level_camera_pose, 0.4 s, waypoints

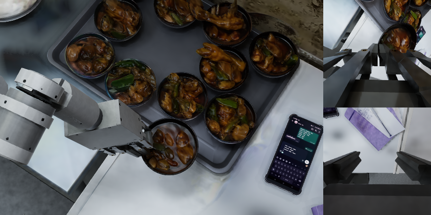R 353 865 -27, 1 100 3, 84 1 -54, 74. L -39 895 249, 32 95 3, 94 -32 11, 3. Camera 1043, 0 94 34, 100 0 0
R588716243501600503584501446074 L490724312532595503594468511003

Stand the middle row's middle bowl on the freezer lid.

L491735305533594504594467511000
